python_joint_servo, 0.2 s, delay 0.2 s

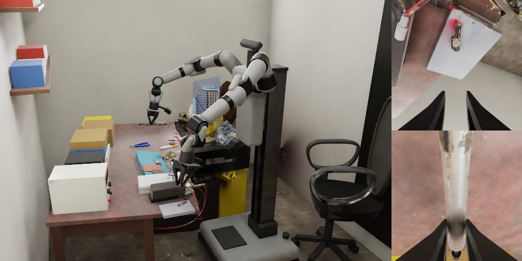R joints -46 67 -48 -80 -77 -57 -24, 435 -421 89, 18 -5 -98, 24 97 0, 20. L joints -69 39 -80 -35 -64 -44 -13, 526 435 113, 31 15 -94, -43 90 0, 22. Camera 925 1694 822, -33 -88 -34, -94 35 0
right.servo_j([-0.805, 1.163, -0.833, -1.401, -1.342, -0.999, -0.418])
right.gripper.move(0.020)
left.servo_j([-1.211, 0.673, -1.393, -0.619, -1.121, -0.766, -0.226])
left.gripper.move(0.022)

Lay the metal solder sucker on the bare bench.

right.servo_j([-0.733, 1.085, -0.706, -1.216, -1.675, -1.061, -0.134])
right.gripper.move(0.000)
left.gripper.move(0.023)
